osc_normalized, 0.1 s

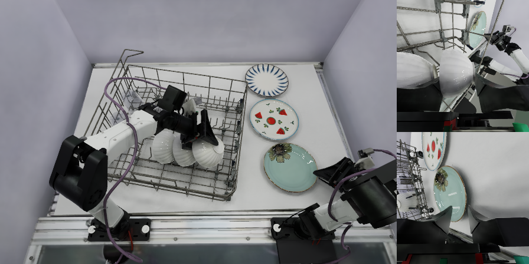R 176 -399 48, 72 37 -59, -20 -70 -69, 42. L 247 8 152, 2 -77 -64, -4 -64 77, 64. Camera -111 44 856, 50 0 -87, -1 -100 0

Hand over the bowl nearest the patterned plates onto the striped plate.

[0.000, 0.000, 0.000, 0.000, 0.000, 0.000, 0.06, 0.000, 0.002, 0.017, 0.000, 0.000, 0.000, 0.08]
